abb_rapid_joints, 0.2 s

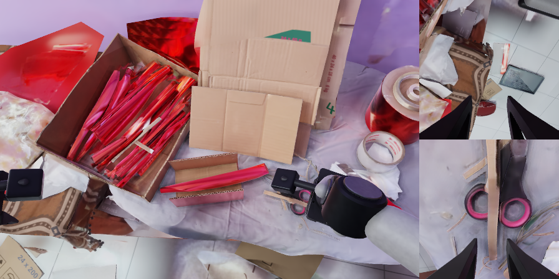R joints -35 37 -62 -99 -10 64 -51, 410 -153 22, -1 0 -100, 95 -32 -1, 29. L joints -54 94 -66 -116 6 25 -59, 336 396 202, 0 0 -100, -97 -24 0, 35. Camera 260 3 664, 42 13 -90, 8 -99 -10
T_ROB_R: MoveAbsJ [-35.3,36.9,-61.6,-99.2,-9.8,63.8,-50.9], vmax, fine, tool0;
T_ROB_R: g_MoveTo 29.5;
T_ROB_L: MoveAbsJ [-54.1,93.9,-65.7,-116.2,6.2,24.5,-58.6], vmax, fine, tool0;
T_ROB_L: g_MoveTo 35.4;

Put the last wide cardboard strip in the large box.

T_ROB_R: MoveAbsJ [-34.8,36.7,-61.6,-98.6,-10.3,63.5,-50.3], vmax, fine, tool0;
T_ROB_R: g_MoveTo 31.1;
T_ROB_L: g_MoveTo 36.5;
